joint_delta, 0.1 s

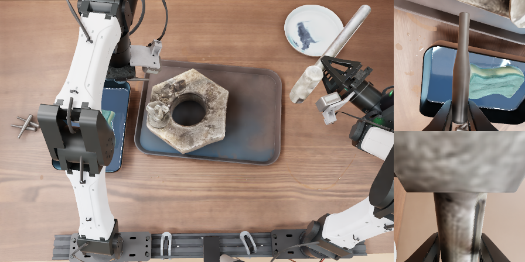R joints -26 103 39 66 -71 -88, 406 -268 217, 71 70 2, -2 -1 100, 31. L joints -8 126 123 -91 -8 73, 405 222 161, -7 15 -99, -98 -17 4, 13. Camera 28 40 913, 30 -1 -95, -2 -100 1

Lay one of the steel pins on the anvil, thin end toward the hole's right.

R500500500500500500469 L475496519521536618487
